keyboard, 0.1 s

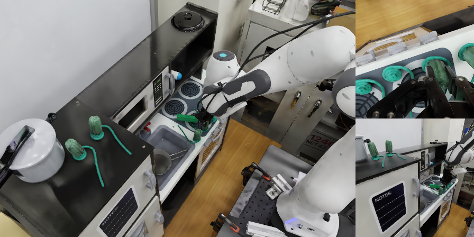R 117 910 640, -7 100 -5, -79 -9 -60, 20. Camera 964, 0 81 59, 100 0 0

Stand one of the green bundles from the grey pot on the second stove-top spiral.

> a1 z14
